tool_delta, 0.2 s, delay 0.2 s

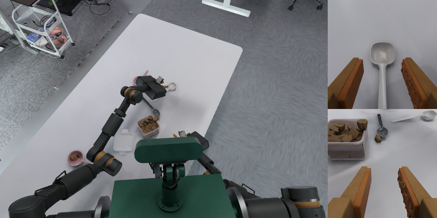R 64 998 430, -47 48 74, 85 1 53, 21. L -1 1006 732, 63 55 55, 66 0 -75, 30. Camera 1094, 0 87 50, 100 0 0

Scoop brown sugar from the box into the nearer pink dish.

done
